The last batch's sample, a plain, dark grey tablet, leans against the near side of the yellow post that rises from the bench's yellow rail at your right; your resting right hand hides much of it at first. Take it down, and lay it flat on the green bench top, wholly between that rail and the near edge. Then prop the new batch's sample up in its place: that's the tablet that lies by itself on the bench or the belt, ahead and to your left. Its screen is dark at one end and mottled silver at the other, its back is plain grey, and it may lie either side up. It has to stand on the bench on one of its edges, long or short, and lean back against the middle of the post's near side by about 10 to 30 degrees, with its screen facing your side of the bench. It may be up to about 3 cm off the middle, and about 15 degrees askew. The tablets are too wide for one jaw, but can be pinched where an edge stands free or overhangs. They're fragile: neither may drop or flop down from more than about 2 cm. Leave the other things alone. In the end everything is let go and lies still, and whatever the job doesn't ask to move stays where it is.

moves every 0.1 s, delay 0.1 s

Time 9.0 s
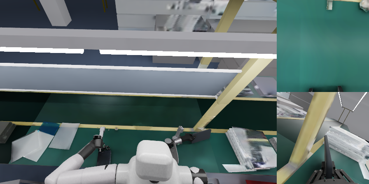C551 R635788355596500527524457413012e572774257 L430813332500600503600500505060e398708267

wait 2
R500497487496495495490 L500499504
R499495473491490490490 L500498507
R500499465488490489490 L498484508501499500500
R500500466488490490490 L497469506502498499500
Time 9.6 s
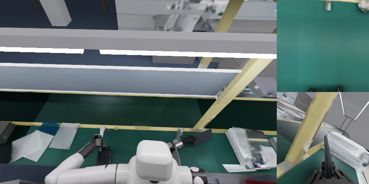C551 R635785348593493537528446420012e577772247 L430811332500600502600500505060e398709266

R500500477492493493490 L499475507503498499500
R500501475492493493490 L497485500507494496500
R499499471490490491490 L495489490509489493500
R500501465487489489490e514469454 L495490484510486490500e523516438
